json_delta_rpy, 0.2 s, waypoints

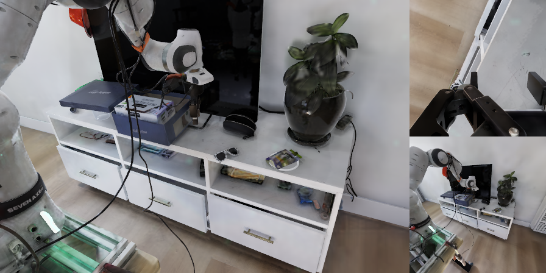R 647 -80 157, -2 0 -100, 91 42 -2, 62. Camera -187 -624 700, 72 44 -54, 48 -87 -7

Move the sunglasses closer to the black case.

{"arm": {"position": {"x": 4.4, "y": -50.3, "z": -19.5}, "rotation": {"roll": -0.8, "pitch": -0.8, "yaw": 15.0}, "grip": 0.72}}
